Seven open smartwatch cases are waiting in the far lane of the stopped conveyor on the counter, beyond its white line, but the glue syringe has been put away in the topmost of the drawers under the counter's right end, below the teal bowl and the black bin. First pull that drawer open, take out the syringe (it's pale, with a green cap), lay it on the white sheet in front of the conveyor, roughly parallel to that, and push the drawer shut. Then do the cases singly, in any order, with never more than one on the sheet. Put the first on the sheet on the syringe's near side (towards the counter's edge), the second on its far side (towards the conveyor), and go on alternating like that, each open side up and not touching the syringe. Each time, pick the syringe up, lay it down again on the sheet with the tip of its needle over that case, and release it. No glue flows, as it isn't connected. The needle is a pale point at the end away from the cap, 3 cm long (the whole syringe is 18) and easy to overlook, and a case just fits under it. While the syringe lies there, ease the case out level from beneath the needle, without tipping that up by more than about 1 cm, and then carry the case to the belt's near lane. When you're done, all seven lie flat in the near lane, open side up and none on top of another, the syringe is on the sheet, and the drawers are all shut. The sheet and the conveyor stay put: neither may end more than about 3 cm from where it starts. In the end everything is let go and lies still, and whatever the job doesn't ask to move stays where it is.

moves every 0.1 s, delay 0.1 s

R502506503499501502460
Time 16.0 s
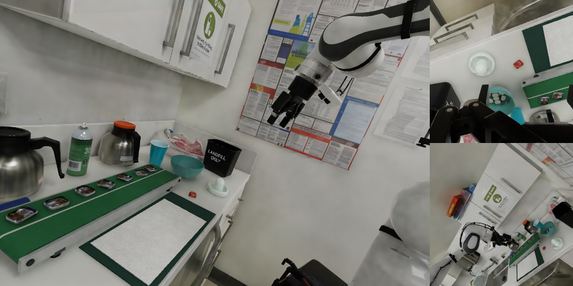C513 R556518424478596517431497427088e631450309

R504512505498503504460
R510530513496507510461
R515545520494511515472
R521563527492515521482
R524574531491517524492
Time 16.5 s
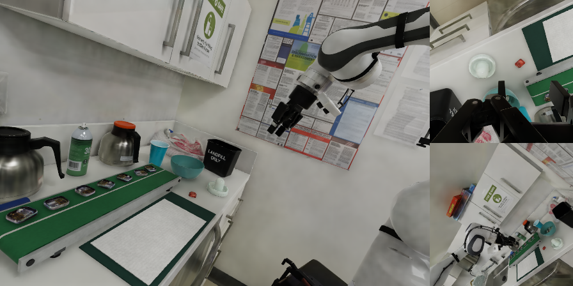C513 R559526428471595514426487434050e631449312

R525579534490518526500
R523581536490518526500
R521581538490519525500
R519579540490518523500
R515558533494514515500
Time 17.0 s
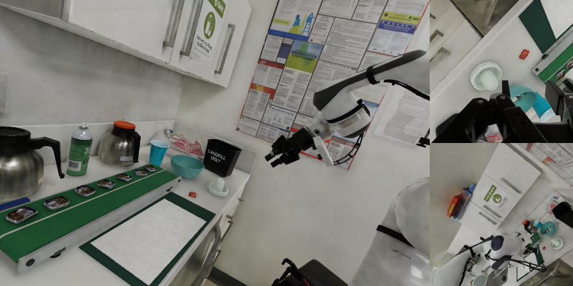C513 R568555438441580510424450457046e629447329

R514554530493511510500
R510535534498509508500
R510533534498508507500
R513534538500508506500
R516553544498509506500
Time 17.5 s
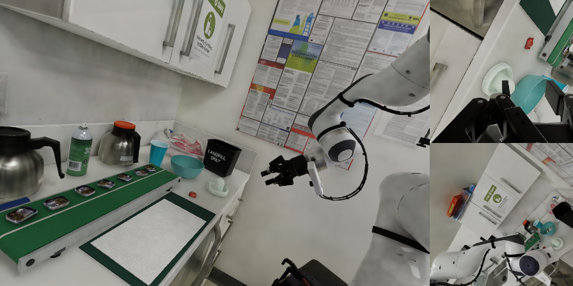C513 R571572446427566514432430476046e610447352

R519574548496509508500
R520592549493510510500
R519600549491510512500
R515599550491510514500
R511594553492510516500
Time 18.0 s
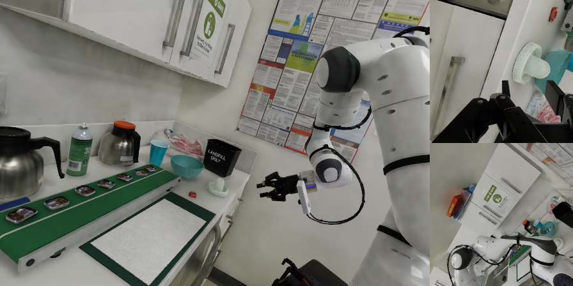C513 R576595461421556523441420491046e581467381

R507589555493511517500
R504586556493511518500
R502578553492511518500
R501570550493510517500
R500552540494508514500
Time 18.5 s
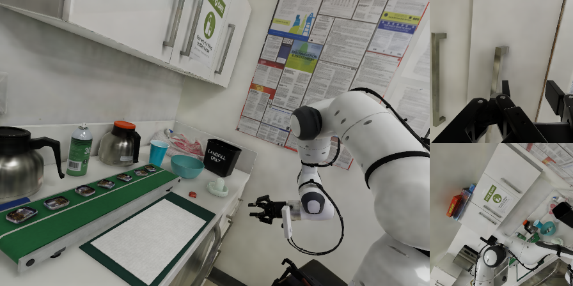C513 R579627477415543531457410506046e587499405

R499537532496506511500
R499519522498503508500
R498507516499502506500
R499500512499501504500
R499497509499502503500
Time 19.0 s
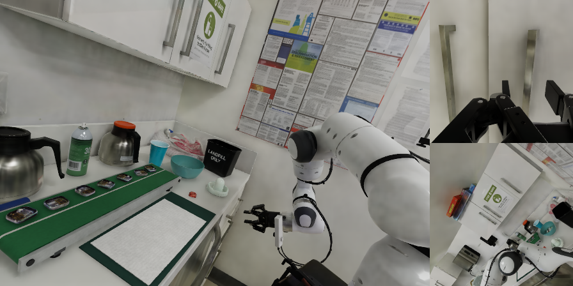C513 R579639484413537533465407511046e593516410

R499496507500502503500
R500497505500502503500
R500498504500502503500
R501499502
hold
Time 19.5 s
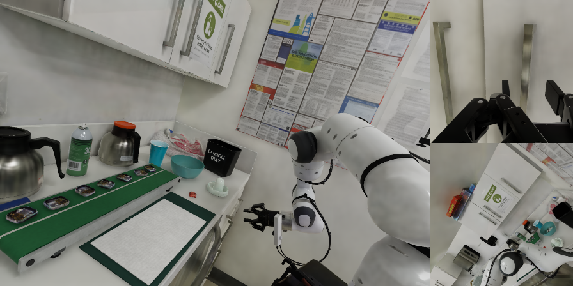C513 R579639486413535534467406512046e594516410

hold
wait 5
R495502502
R490504504
R478509508
R470514512
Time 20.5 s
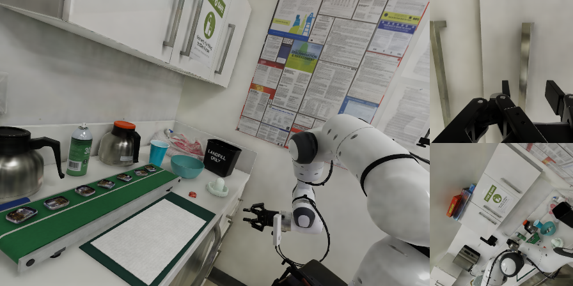C513 R577638487412533535470405512046e594517411

R468517513
R470518513499500497500
R478516511499500496500
R484514509499500496500
R493511506499500496460
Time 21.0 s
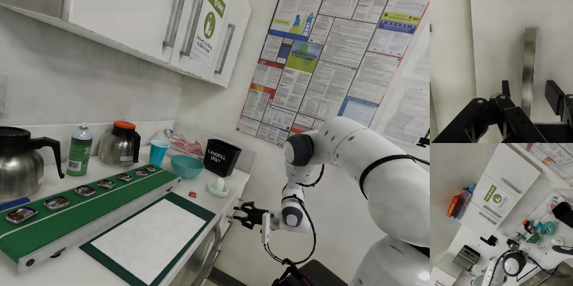C513 R566642491412531535471405512046e591520410

R498508504499500497460
R501507503499501497460
R502506502499501497468
R502506502499501497478
R503507502499501496485
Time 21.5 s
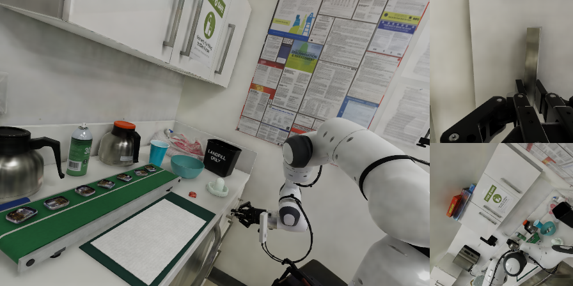C513 R564642491411531534471405512016e591521410

R503507502499501496485
R503507502499501496485
R503507502499501496490
R503507502499501496490
R503507502499501496490
R503507502499501496490
R509507499499501496490
R515507496499501496490
R534507489499501496490
R553507481499501496490
R575507473499501496490
R591507466499501496490
R599507463500501496490
R600507463500501495490
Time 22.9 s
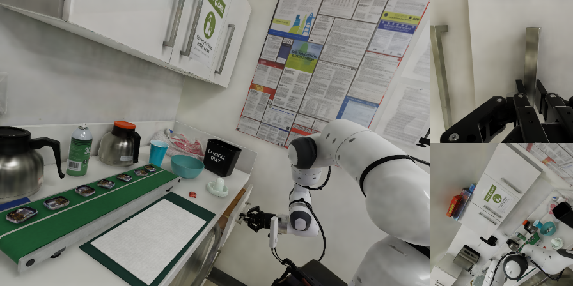C513 R575642487411531533472405512016e596521411

R597507464500502495490
R593507466500502495490
R590507467500501495490
R588507468500501495490
R584507470500500495490
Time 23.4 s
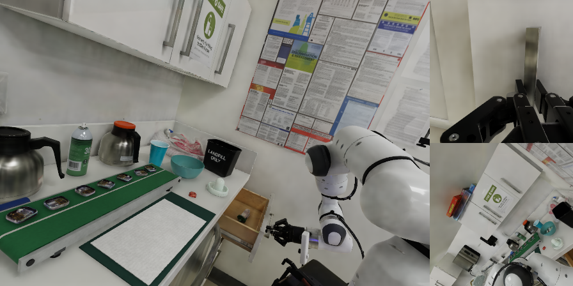C513 R610642473411530535472405512016e614523411

R579507472500500495490
R563507478500499495490
R548507484500499496490
R530507492500498496490
R517507497500498496490
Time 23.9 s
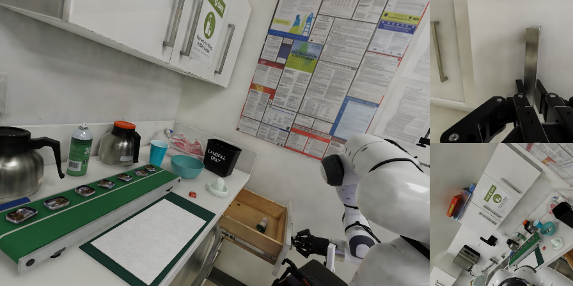C513 R631642464412531536472405513016e627526409

R509507500500498496490
R507507501500498495490
R507507501499498495490
R507507501499498495490
R507507501500498495490
R507507501500498495490
R505505501499498495531
R504504500499498495531
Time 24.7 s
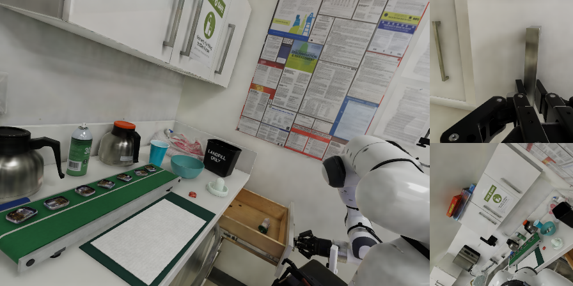C513 R634642464412531536472405513016e628527409

R509501498499498494530
R513498494498498494521
R522487491496498489511
R527476489494498485500
R522458495490498474500
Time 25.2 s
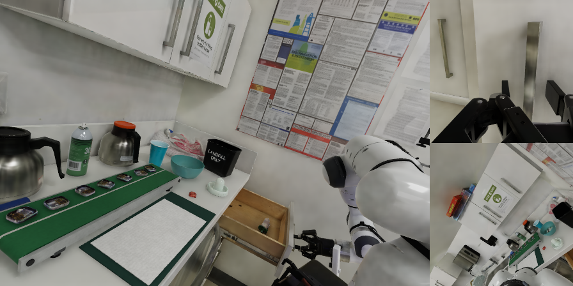C513 R638642463413535536468406513047e627524409

R512442502486499466500
R494430510483500460500
R479424513482500457500
R456434515483501458512
R442448516484502460512
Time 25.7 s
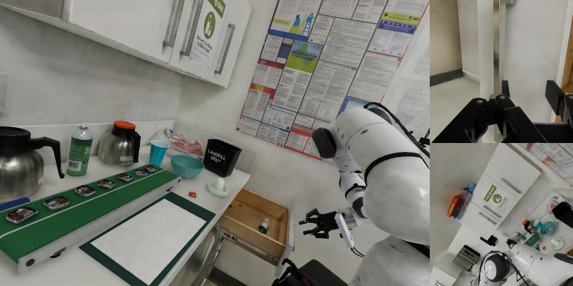C513 R643624471436573524432431525048e605503408

R432467516486502465509
R431480517487501468500
R436487520489501470500
R441488524489501471500
R450487528491500473500
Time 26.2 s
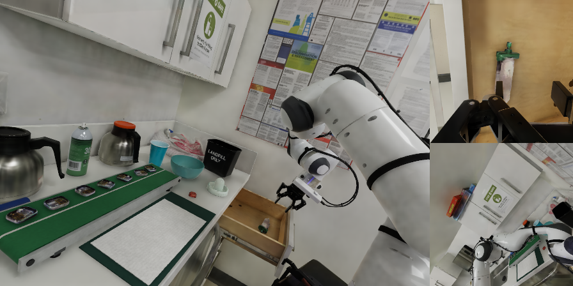C513 R613613481472595509411470535059e570490394

R458487531492500474500
R475491527495500479500
R488494521497500483500
R502496514498499488500
R509496508499499492500
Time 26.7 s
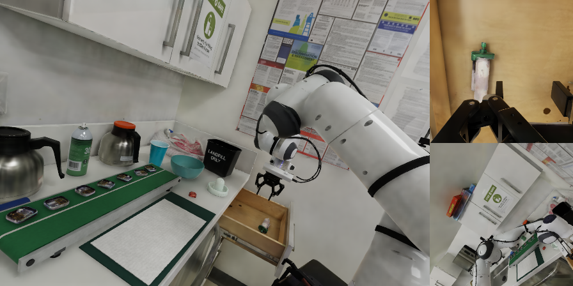C513 R595610489493600501407494537059e557495388

R511494505500499495500
R509493503500499496500
R507492503500499497500
R506492503
R504494502
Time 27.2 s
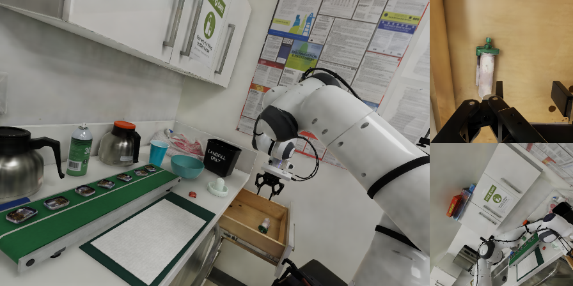C513 R597611491499600500407499537059e556497389

R502496501
R500498500
hold
hold
hold
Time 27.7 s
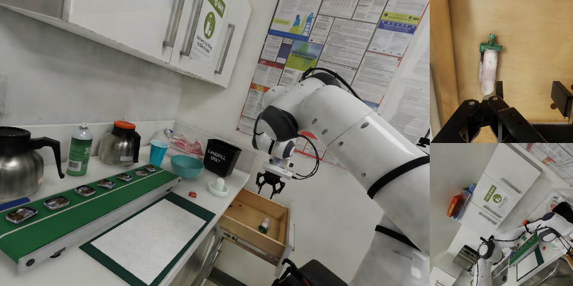C513 R598609491501600500407501537059e556497389

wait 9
R503503500499501500500
R508507501499501499500
R520517505498504496500
R531527510497505494500
R544542516495508491500
R553555520494510488500
R545563518495507489500
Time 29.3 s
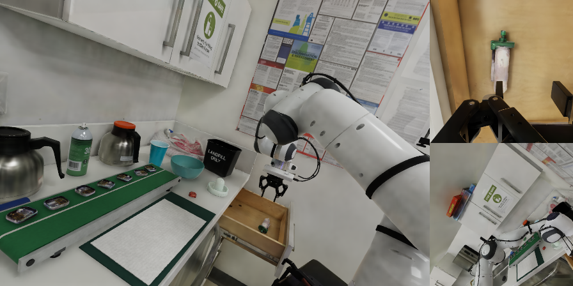C513 R605614493505600497410506543059e559501393

R533568515497504492500
R518557511498501495500
R509545509500499496500
R504529508
R502518507
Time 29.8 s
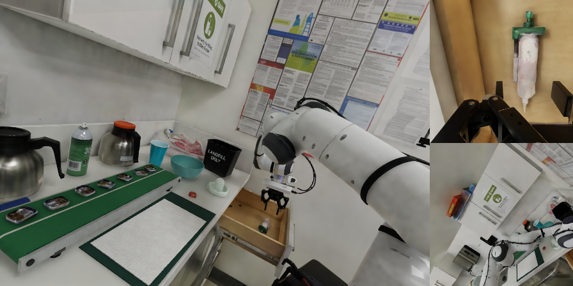C513 R615631495511599492413513547059e566514400

R502512505
R502510504
R503510502
R502509501
R501506501
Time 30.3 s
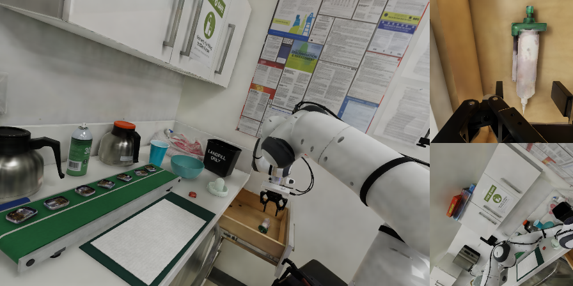C513 R616634497513599493413515546059e566517401

R500503501
hold
R499498500
R499497500
R500498499
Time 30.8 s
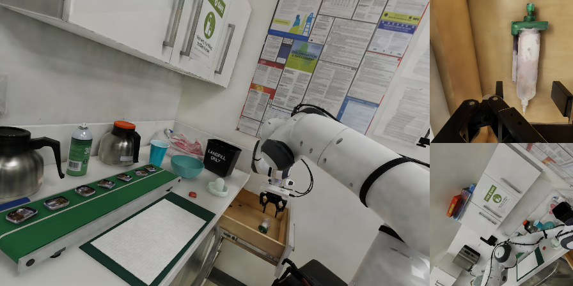C513 R616635497513599494413514547059e567519401

R500498499
R500498499
R500498499
R500498499
R500498499
R500498499
R500498499
R500498499
R499498499
R499499499
R500499498
R500499498
R500500498
R500500498
R500506497
R500512497
R499526498
R499538499
R501543501
R502543504
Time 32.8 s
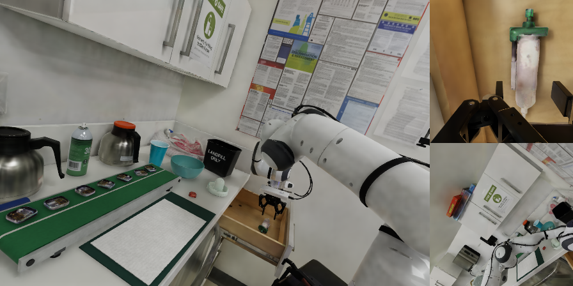C513 R615640495511599493413514547059e567520402

R502538507
R501532509
R501526509
R501522509e514515506
R500519509e514512506
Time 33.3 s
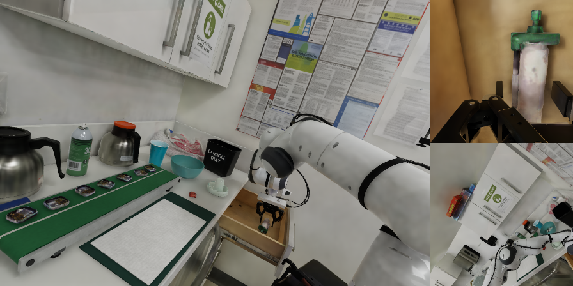C513 R615649495512599493412514546059e569525403

R501517507
R502513506
R502511506
R502509505500501498460
R503509505499501498460
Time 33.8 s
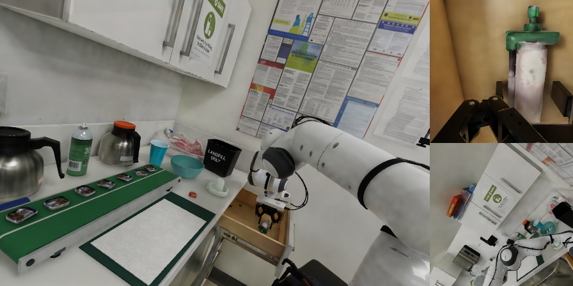C513 R615652496511599494412512546057e571526404

R504510503499501498460
R505511501499501498460
R505511500499500498465
R504511500499500498474
R504511499499500498474
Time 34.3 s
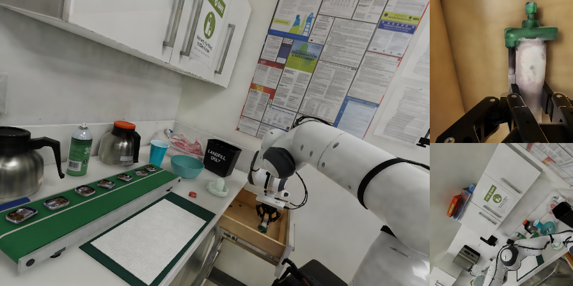C513 R614652497511599494413512547027e572526404

R504511499499500498474
R504511499
R504511499
R504511499
R504511499
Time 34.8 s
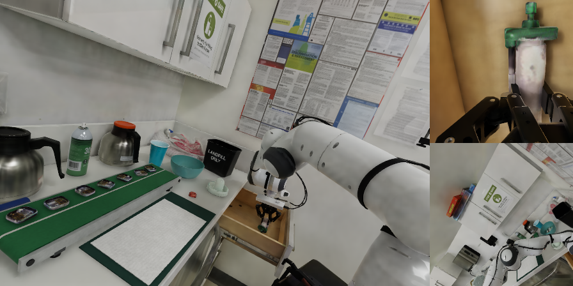C513 R614652497511599494413513547027e572526404

R504511499
R504511499
R504511499
R504511499
R504511499
R504511499
R504511499
R504511499
R504505499
R504498499
R503478499
R503458499
R501431499
R498411495
R493399490e486425482
R491396485497501502490e489422478
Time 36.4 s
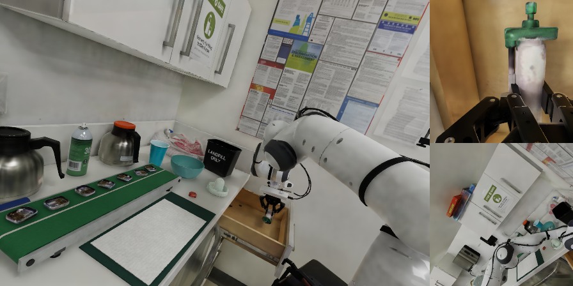C513 R617636501514599496413515546027e570518403

R482401476497502503490
R475406468497502503490
R465426458497489503490
R457445451497476504490
R446465441496464505490e482432446
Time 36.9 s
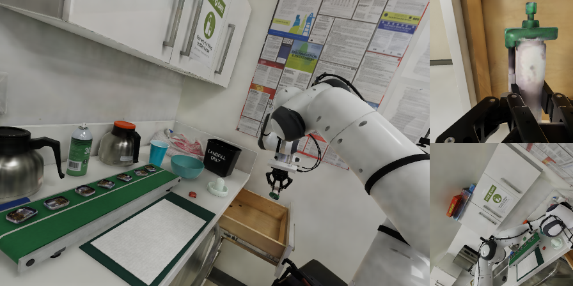C513 R611603498514599496410514541027e566495394

R441477435497458506490e488432442
R437483431498455506490
R432485428498453508490
R431486427498453508490
R431485427498452509490
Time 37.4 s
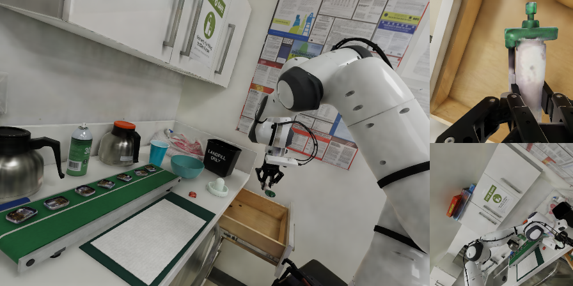C513 R589596479513599498401512490027e559477376

R432485428498453509490e534439446
R433485429498453509490e542443452
R433486429498453509490
R433486430498453510490
R435488431498453509490
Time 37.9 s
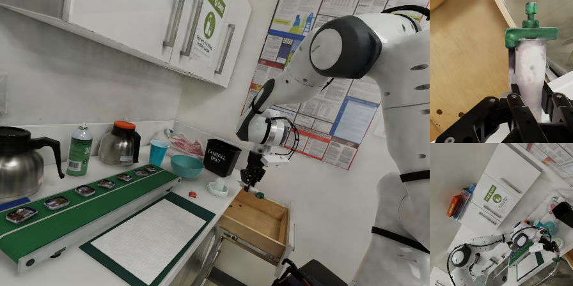C513 R563593457508600500424506436027e564461359

R436490432498453508490
R439492435498453506490
R441494437498453505490
R443496439499454504490
R444498440499454504490
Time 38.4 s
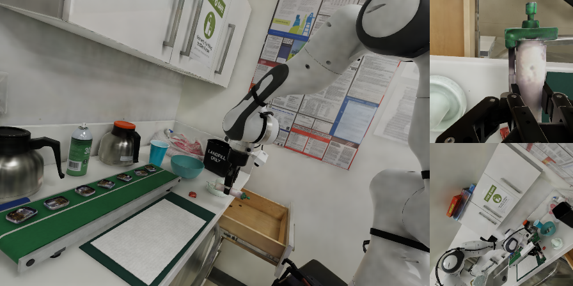C513 R537591433503600500474501404027e573453349

R444500440499454503490
R444501441499454502490
R444502443500454502490e501498491
R445502444500453502490e496500492
R444502446500453502490
